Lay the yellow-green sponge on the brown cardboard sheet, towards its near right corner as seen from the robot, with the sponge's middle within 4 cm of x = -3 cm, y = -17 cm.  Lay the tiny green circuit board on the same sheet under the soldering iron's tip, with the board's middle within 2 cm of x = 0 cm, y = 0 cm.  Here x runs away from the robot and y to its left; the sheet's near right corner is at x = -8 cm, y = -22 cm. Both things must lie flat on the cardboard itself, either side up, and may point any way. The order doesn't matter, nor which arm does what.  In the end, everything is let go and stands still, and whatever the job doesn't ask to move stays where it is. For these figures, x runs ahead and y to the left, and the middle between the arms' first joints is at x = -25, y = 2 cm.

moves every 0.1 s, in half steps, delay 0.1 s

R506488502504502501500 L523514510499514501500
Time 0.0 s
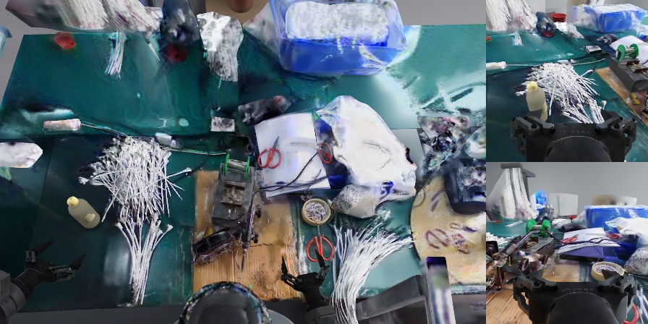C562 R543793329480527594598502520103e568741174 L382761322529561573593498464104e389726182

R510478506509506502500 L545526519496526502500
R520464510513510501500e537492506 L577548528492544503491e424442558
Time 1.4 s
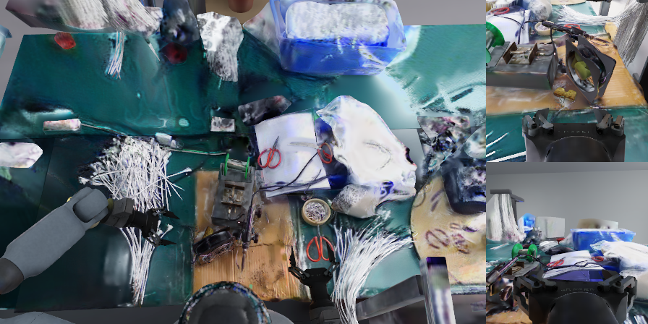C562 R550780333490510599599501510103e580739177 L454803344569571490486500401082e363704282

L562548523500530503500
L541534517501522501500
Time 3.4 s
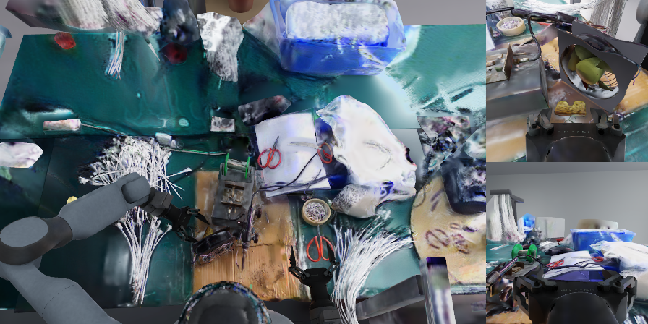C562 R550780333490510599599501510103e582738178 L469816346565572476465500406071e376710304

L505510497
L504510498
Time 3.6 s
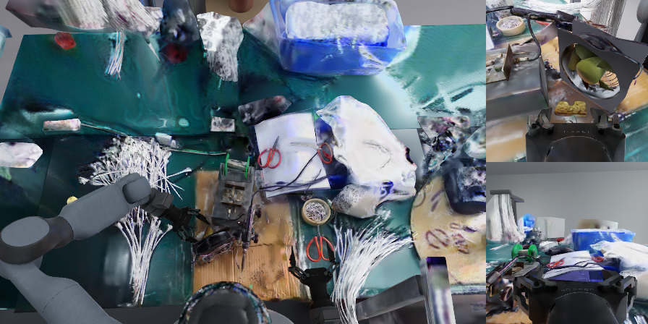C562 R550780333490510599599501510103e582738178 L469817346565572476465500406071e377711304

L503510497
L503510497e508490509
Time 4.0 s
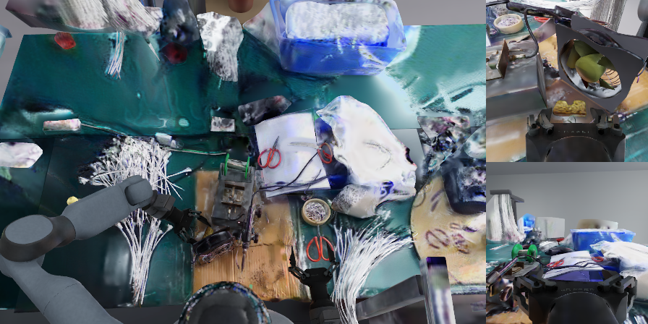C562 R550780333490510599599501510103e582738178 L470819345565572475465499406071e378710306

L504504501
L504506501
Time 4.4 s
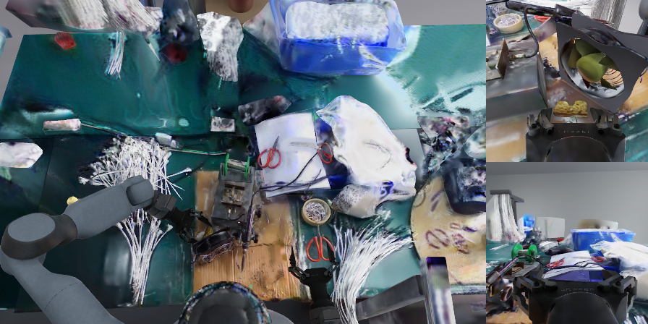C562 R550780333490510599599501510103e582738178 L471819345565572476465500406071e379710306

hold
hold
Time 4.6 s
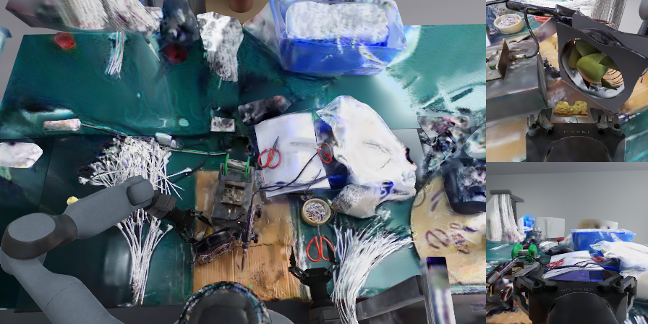C562 R550780333490510599599501510103e582738178 L471819345565572476465500406071e379710306

hold
L500500500500500500460
L500498500500500500460
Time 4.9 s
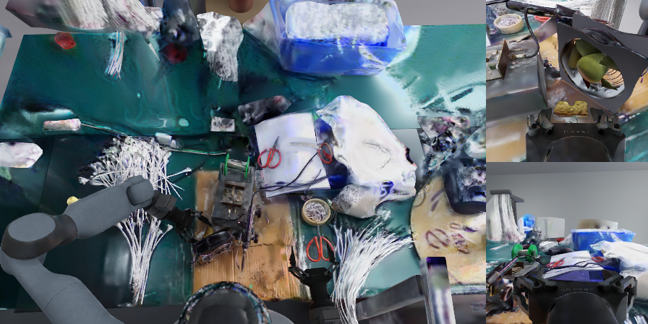C562 R550780333490510599599501510103e582738178 L471819345565572475465500406061e379710306

L500500503500500500460
L500500503500500500460
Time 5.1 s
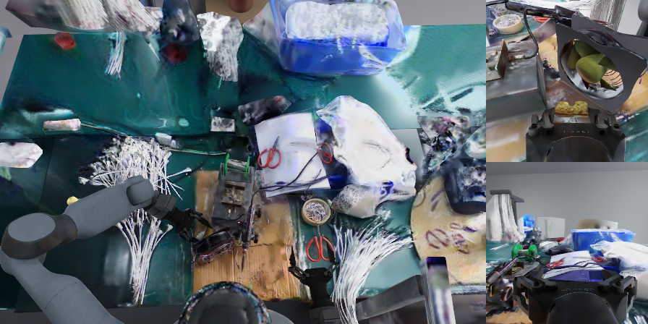C562 R550780333490510599599501510103e582738178 L471819345565572475465500406060e379710306

L500500503500500500460
hold
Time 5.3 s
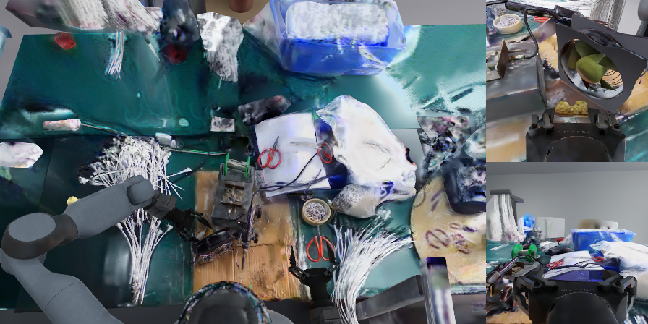C562 R550780333490510599599501510103e582738178 L471819345565572475465499406060e379710306

hold
L493482502
L486464501501502501490
L470424500501504501490
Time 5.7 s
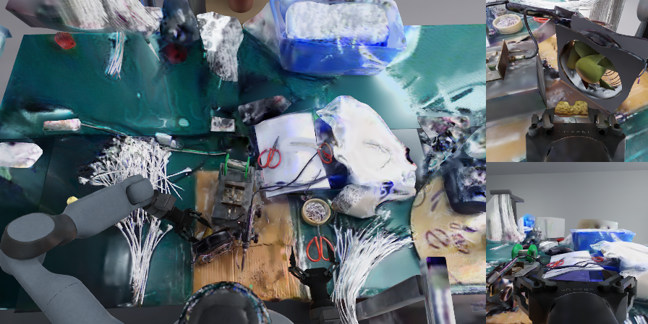C562 R550780333490510599599501510103e582738178 L469816345564572475465499407060e377708305

L462398498501506501490
L468378503
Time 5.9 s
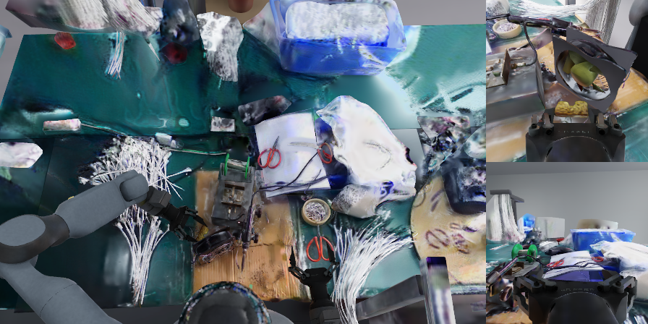C562 R550780333490510599599501510103e582738178 L464807345563573474462499407060e374703301

L479368503
L508370497503498497490
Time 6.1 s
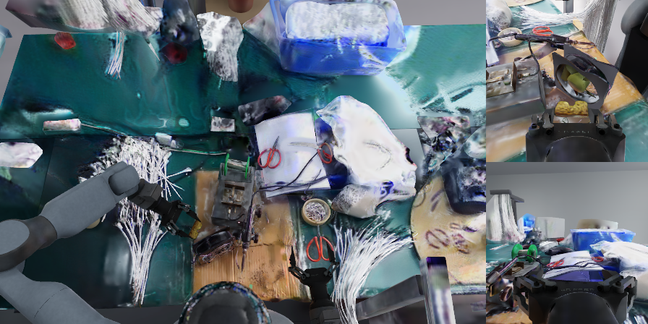C562 R550780333490510599599501510103e582738178 L461794345563573473462499407060e371698297

L535378491503496497490
L570414463500496497490
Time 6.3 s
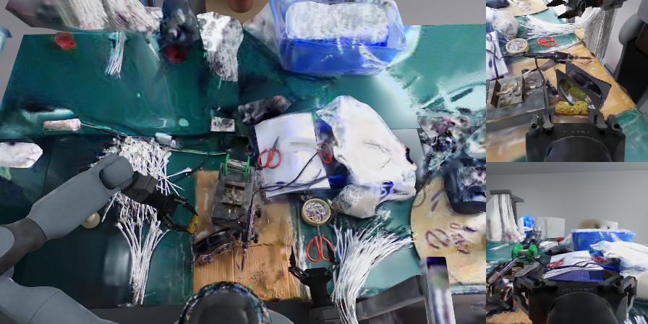C562 R550780333490510599599501510103e582738178 L464782344564573475465499406060e369694293

L592450448501494499490
L603484426499496499490
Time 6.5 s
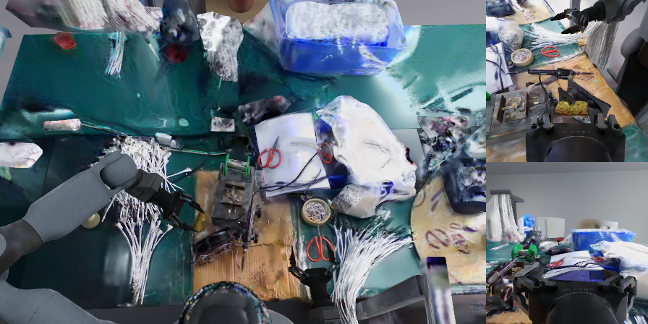C562 R550780333490510599599501510103e582738178 L473777341565573478468500405060e369692292

L606496420500498497490
L605514412499500499490
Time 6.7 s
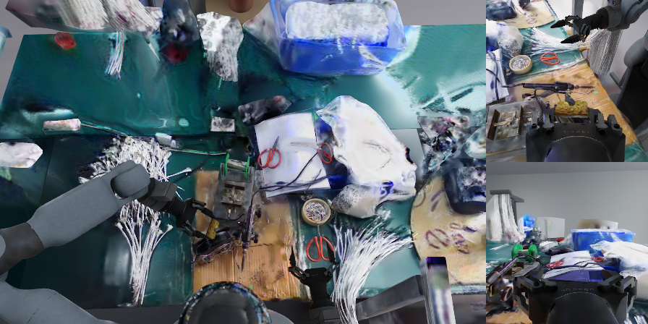C562 R550780333490510599599501510103e582738178 L484776334566573481471501404060e370692293

L604524408499500501490
L601534411499498501490
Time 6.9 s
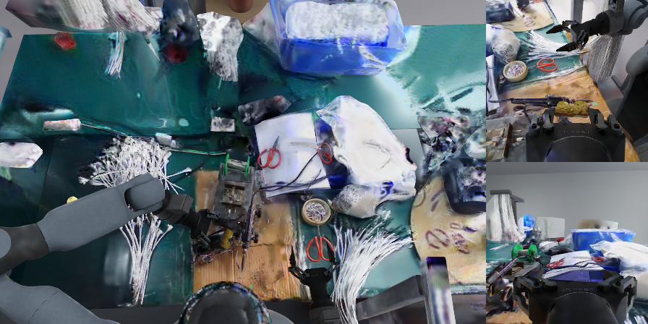C562 R550780333490510599599501510103e582738178 L495779327565574482473501404060e372693297

L600540415499498499490e536534553
L596554425497496500490e549546565
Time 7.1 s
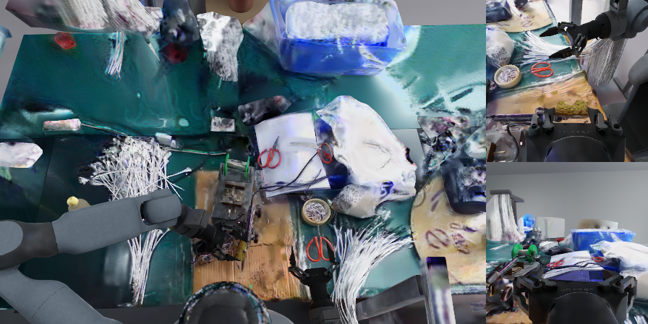C562 R550780333490510599599501510103e582738178 L505784319566574484475501403060e376696303

L597562433497496500490
L593572449497494500490
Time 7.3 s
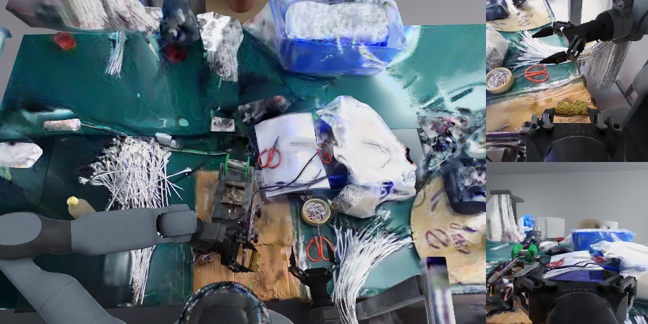C562 R550780333490510599599501510103e582738178 L515791314566574485477501403060e382701310

L590580462497492500490
L585590474497490500490
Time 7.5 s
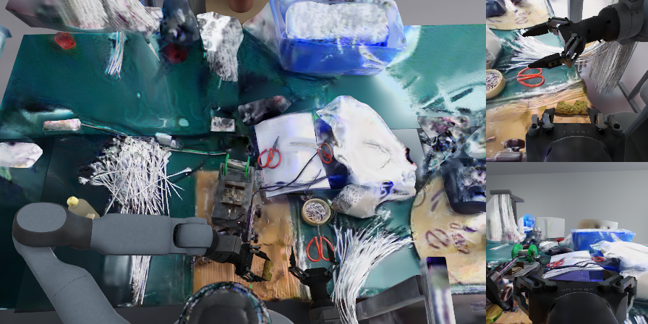C562 R550780333490510599599501510103e582738178 L525799310566574487480501402060e391709317

L582594480497488500490e595562555
L561580485497488500490e585538543
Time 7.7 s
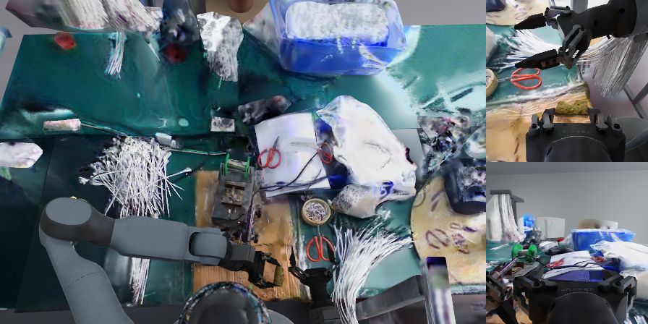C562 R550780333490510599599501510103e582738178 L534809308567574490485501401060e400715323

L542566486499492501490
L525542493499494501490
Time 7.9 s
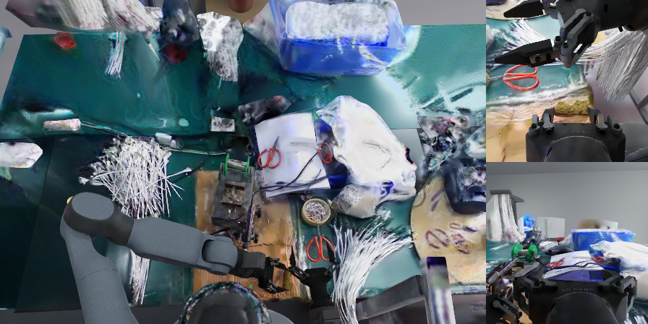C562 R550780333490510599599501510103e582738178 L538816308567574493488501401060e407719326

L516524491e536496516
L507512498e531474517
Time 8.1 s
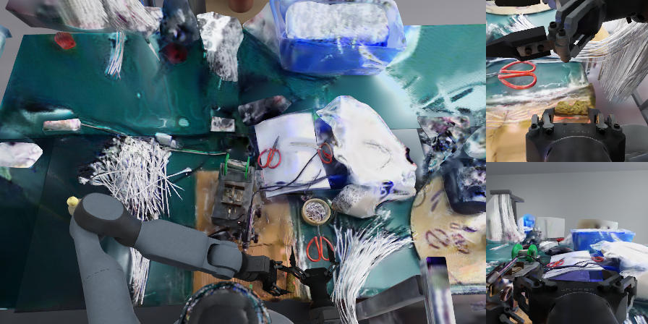C562 R550780333490510599599501510103e582738178 L540818306567574493490500401060e410720328

L501506501
L499502501500498500515
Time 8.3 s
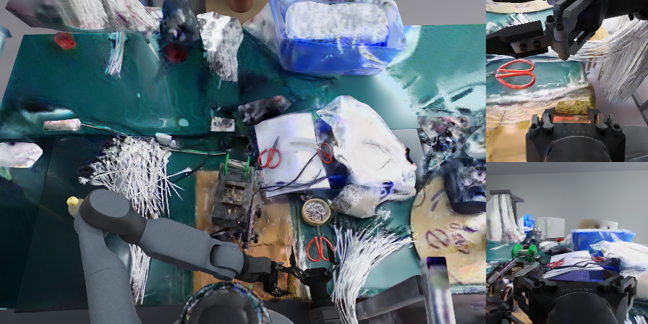C562 R550780333490510599599501510103e582738178 L540819306567574493489500401060e412718329

L501500499499498499515
L501498496499500499513e512482508
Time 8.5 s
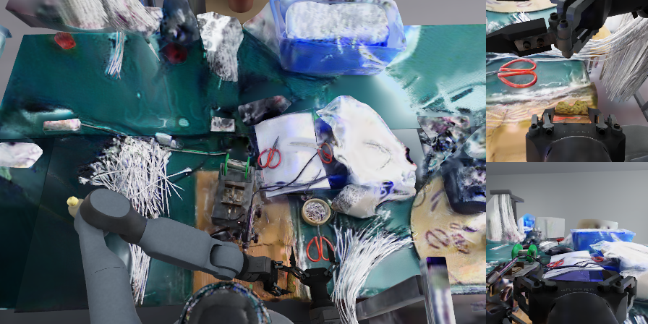C562 R550780333490510599599501510103e582738178 L540819307567574494490500400070e413718329

L500500494e512480508
L500498500
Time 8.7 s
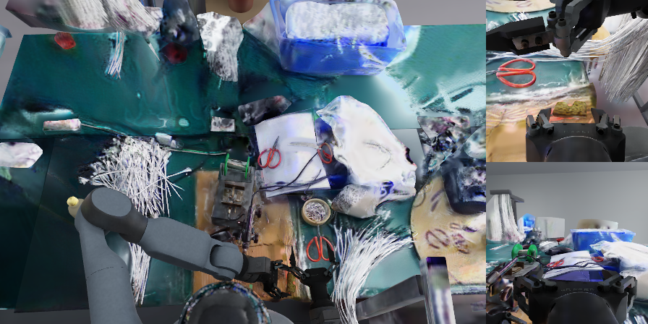C562 R550780333490510599599501510103e582738178 L540819307567574493490500401074e413717329

hold
hold
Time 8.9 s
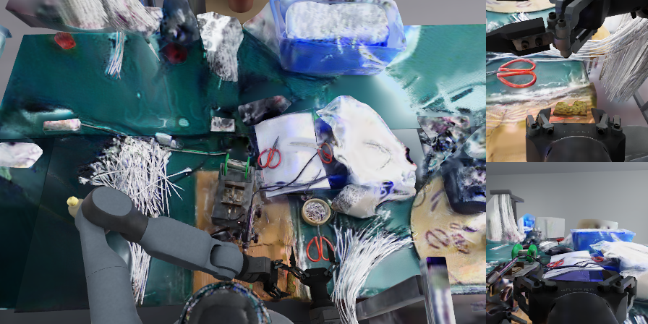C562 R550780333490510599599501510103e582738178 L540819306567574493490500401074e414716329

hold
hold
hold
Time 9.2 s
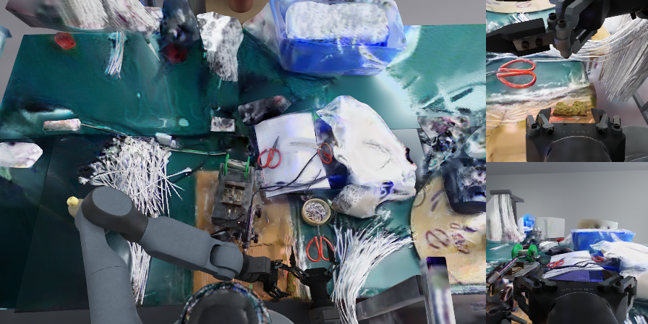C562 R550780333490510599599501510103e582738178 L540819306567574493490500401074e414716329

hold
hold
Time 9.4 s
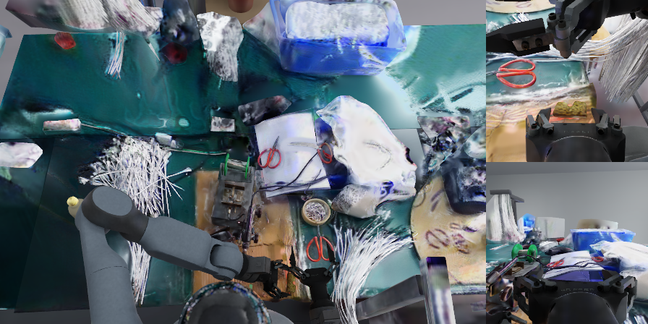C562 R550780333490510599599501510103e582738178 L540819306567574493490500401074e413716329

hold
L490478494500498497500
L482456487500496494500
L453442469500494492473
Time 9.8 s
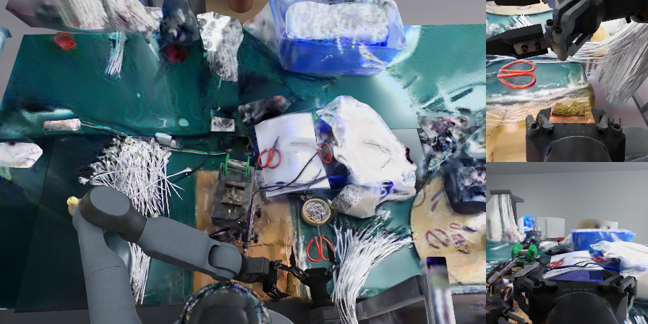C562 R550780333490510599599501510103e582738178 L538815305568573494491500400074e410714328

L429436453499492489473e408462459
L410460444498492490469e400470443
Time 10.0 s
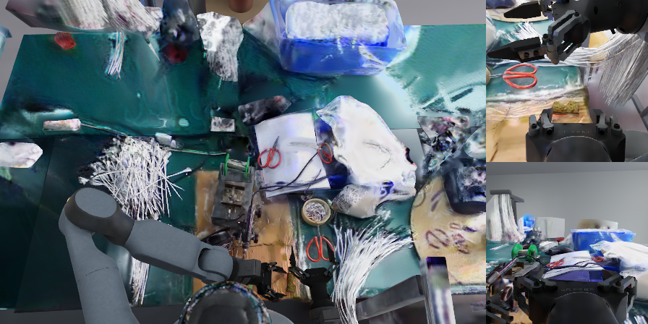C562 R550780333490510599599501510103e582738178 L531809302571570497495501400052e401711324

L405480445498494490483
L406502464498494493487
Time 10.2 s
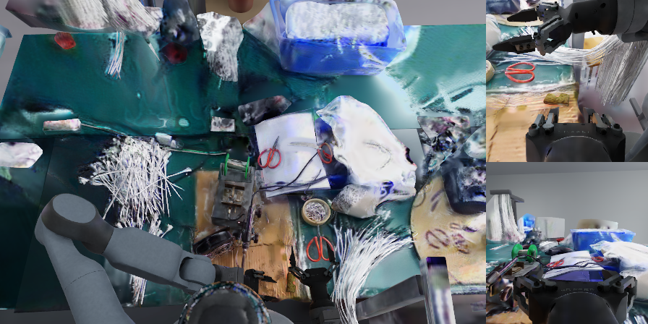C562 R550780333490510599599501510103e582738178 L521807297574567499497501400037e391708317

L413514484498494493494
L424522513498496493500
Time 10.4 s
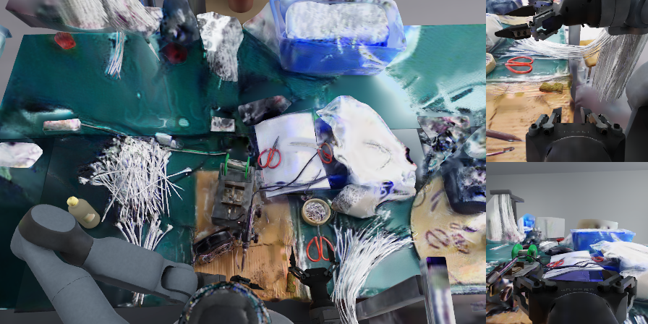C562 R550780333490510599599501510103e582738178 L512807295576565500499500400033e382707310

L433528534
L452524548503498497500
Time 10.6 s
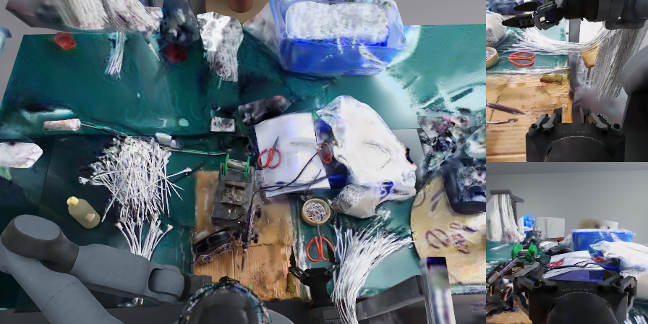C562 R550780333490510599599501510103e582738178 L506810297577563499499499400032e377705305

L466520547e480500477
L478516537
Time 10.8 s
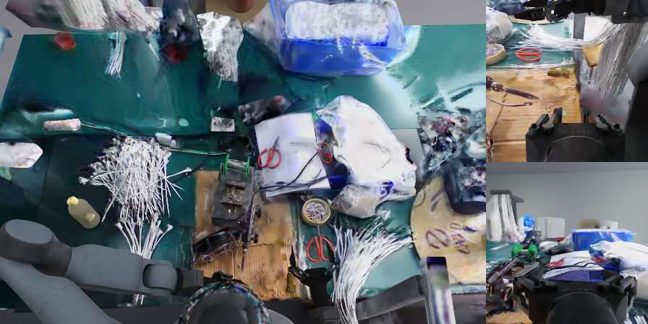C562 R550780333490510599599501510103e582738178 L502812301578562499499499400032e375705302

L488510529501500499500
L495504514
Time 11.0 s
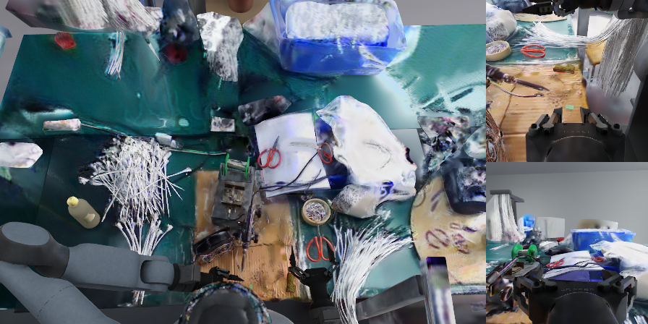C562 R550780333490510599599501510103e582738178 L501812304579562499499500400032e374705302

L496504510
hold
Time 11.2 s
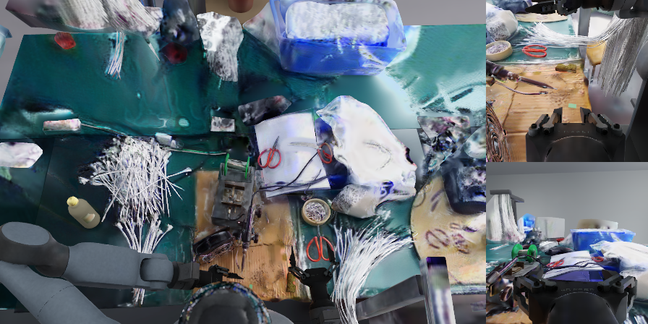C562 R550780333490510599599501510103e582738178 L501813305578562499499500400032e374705302

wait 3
L520514496
L538530494499502501500
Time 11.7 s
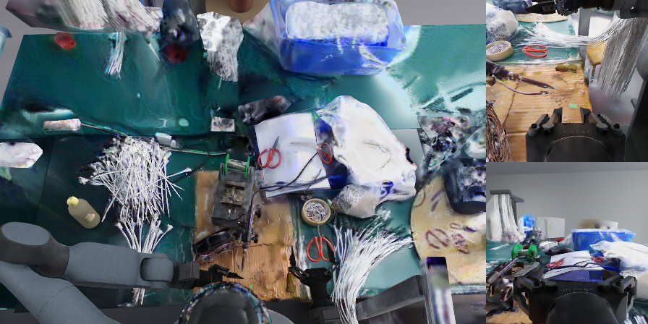C562 R550780333490510599599501510103e582738178 L502814305579562500500500400032e376707304

L533528490
L521520497
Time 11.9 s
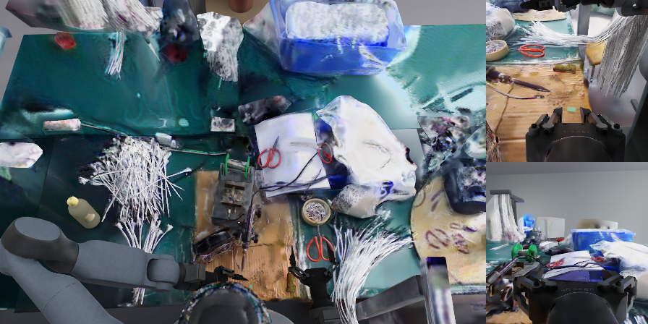C562 R550780333490510599599501510103e582738178 L506817304578562498498500400032e379709307

L510516498
L503512500
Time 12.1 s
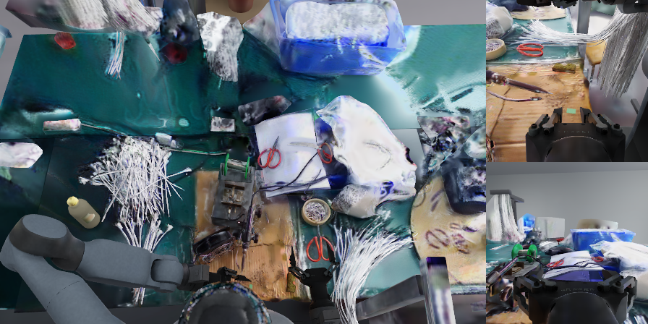C562 R550780333490510599599501510103e582738178 L508818303578562498498499400032e380711308

L500510500e515494516
L500510500e518492519
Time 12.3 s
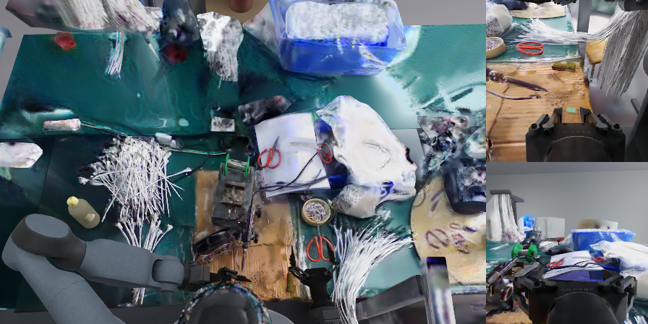C562 R550780333490510599599501510103e582738178 L508819303579562499499499400032e382711310

L497508500500500503468
L496508502500500503468
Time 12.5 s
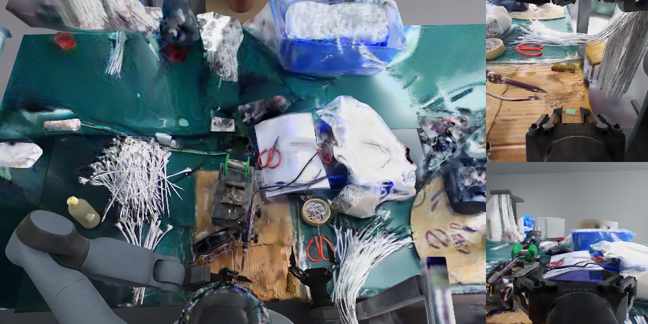C562 R550780333490510599599501510103e582738178 L508819303579562498498499400021e383710311

L495508503500500503480
L495508503500500503485
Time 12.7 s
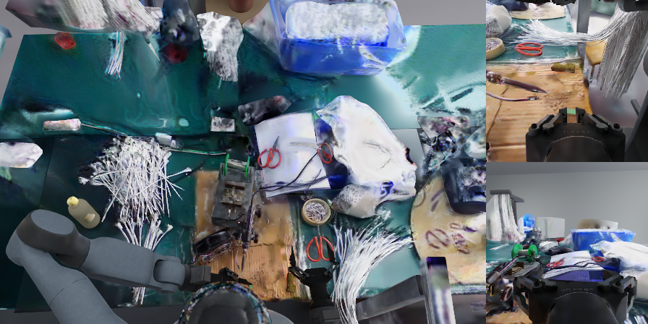C562 R550780333490510599599501510103e582738178 L508819303579562498498499400016e383710311

L495508503500500503485
L495506503500500503485
L495506503
L496508502
L496506502
L496506502
L493496502501490501506
L492484503501482499500
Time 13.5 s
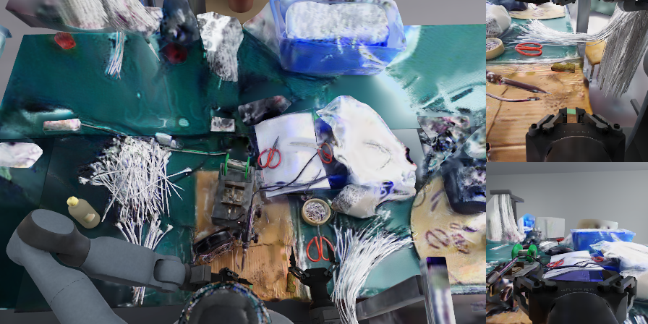C562 R550780333490510599599501510103e582738178 L508819305578562501501501400016e382710310

L478476513500466497500
L468474527499454499500
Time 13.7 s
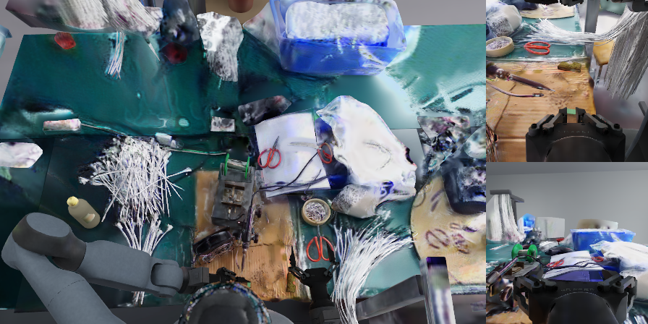C562 R550780333490510599599501510103e582738178 L505817307578562512513502401016e379710306

L471492520496460499500
L481508515497470497500
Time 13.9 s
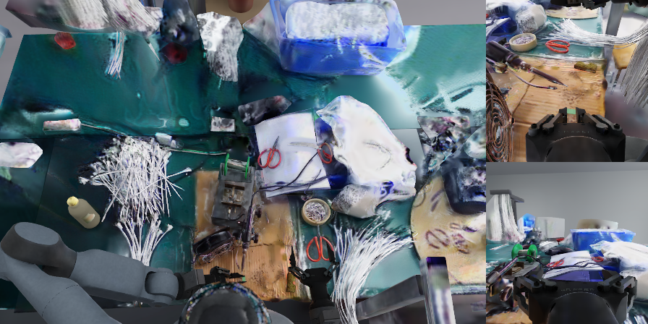C562 R550780333490510599599501510103e582738178 L501816310575563523529501404016e375712302

L489510512499480499500e511508512
L495506506499488499500e518496522
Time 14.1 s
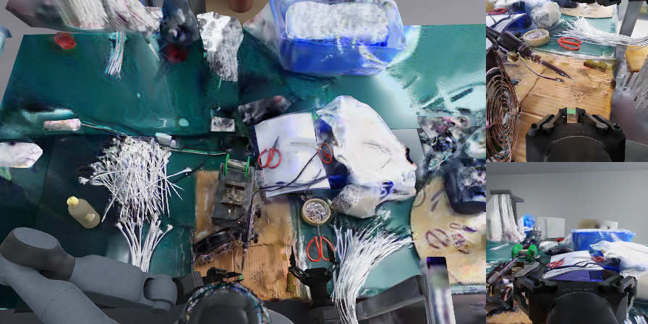C562 R550780333490510599599501510103e582738178 L499818312572563529537500407016e376713303

L500502500
L501502499
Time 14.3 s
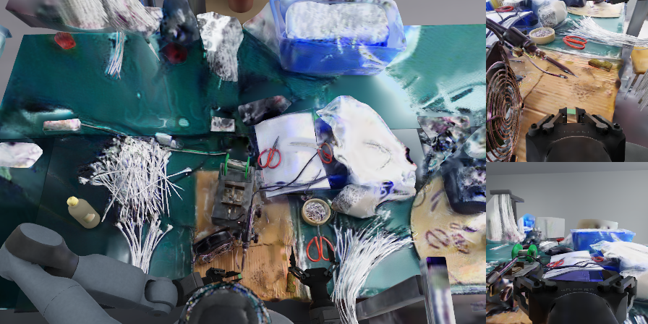C562 R550780333490510599599501510103e582738178 L499819312572563530539500408016e377713304

L504498498500500500514
L504498498500500500513e517488520
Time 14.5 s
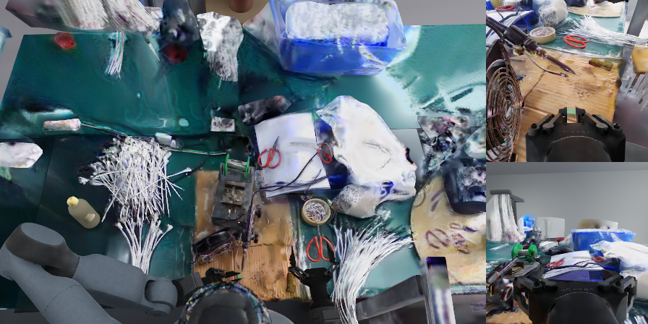C562 R550780333490510599599501510103e582738178 L499819313572563531539501408019e378713305

L504498496499500499509e515488519
L501498496
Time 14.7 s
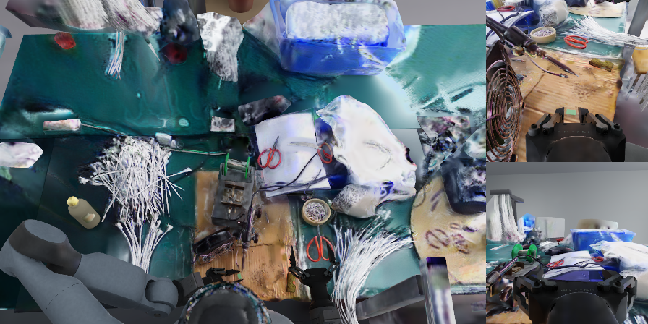C562 R550780333490510599599501510103e582738178 L500819312572563530539500408027e378712306

hold
hold
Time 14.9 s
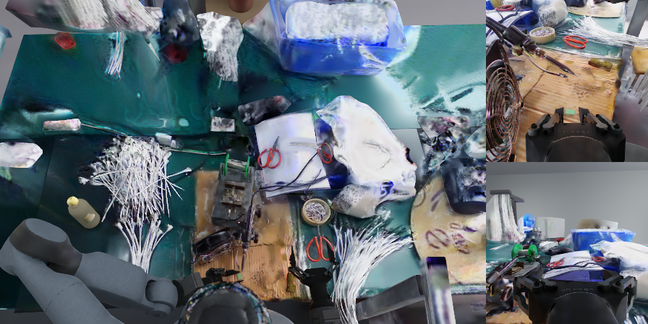C562 R550780333490510599599501510103e582738178 L499819312572563530539500408027e379712306

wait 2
L490488494
L477478490
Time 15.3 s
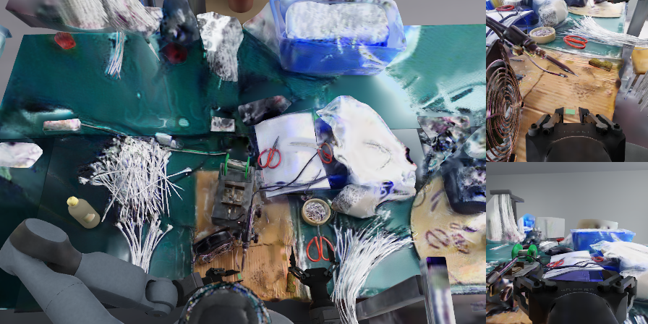C562 R550780333490510599599501510103e582738178 L499818312572563530539500408027e378711305

L458460481
L446448476
